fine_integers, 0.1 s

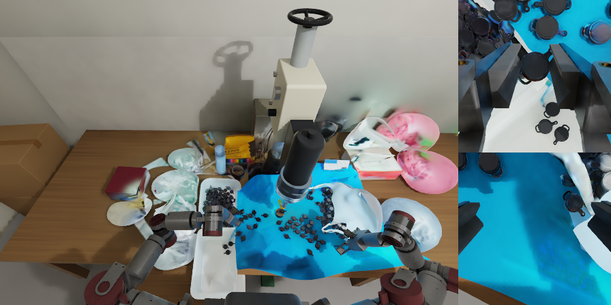R 321 -460 159, 30 3 -95, 61 -77 17, 82. L 424 57 139, 29 -24 -93, -63 -78 0, 23. Camera -53 62 1222, 66 3 -75, 3 -100 -1
32054,-46010,15915,28548,10248,4521,8202,42359,5660,13937,27921,-9895,5442,2339

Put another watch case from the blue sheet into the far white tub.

32045,-46005,15914,28550,10252,4519,8202,44521,11281,13479,28755,-8000,5618,1124
